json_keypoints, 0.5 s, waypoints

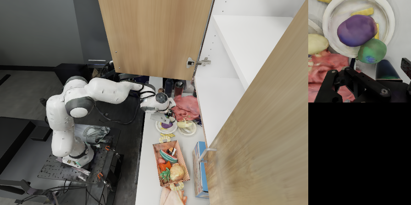R 564 335 106, 6 33 -94, -98 20 1, 88. Camera 573 -356 1057, -8 65 -76, 99 12 0
{"arm": {"points": [557.1, 295.7, 219.4, 617.1, 324.2, 105.8, 511.6, 346.2, 106.8]}}

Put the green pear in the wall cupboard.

{"arm": {"points": [566.7, 320.6, 153.8, 627.9, 349.3, 40.9, 522.1, 371.5, 40.9]}}
